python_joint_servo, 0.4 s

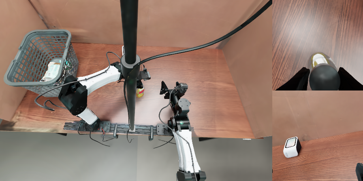R joints 6 0 0 -2 -4 17, 244 -213 209, 99 17 0, 16 -94 -29, 99. L joints -40 91 67 -40 17 28, 251 -34 161, 14 -51 -85, -96 -29 2, 31. Camera -159 -11 880, 45 0 -89, 4 -100 2
right.servo_j([0.101, 0.004, 0.002, -0.030, -0.066, 0.295])
right.gripper.move(0.099)
left.servo_j([-0.697, 1.580, 1.170, -0.697, 0.301, 0.488])
left.gripper.move(0.031)

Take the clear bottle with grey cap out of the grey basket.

left.servo_j([-0.702, 1.595, 1.161, -0.688, 0.302, 0.490])
left.gripper.move(0.024)
